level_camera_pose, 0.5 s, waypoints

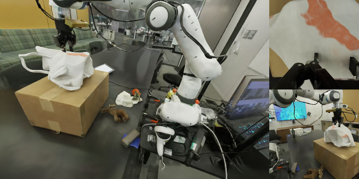R -370 221 669, 0 100 0, -24 0 -97, 55. Camera 678, 8 53 84, 99 -16 0
R407555417500600500476500403055

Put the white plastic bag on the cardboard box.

R415535415501600500476500403087
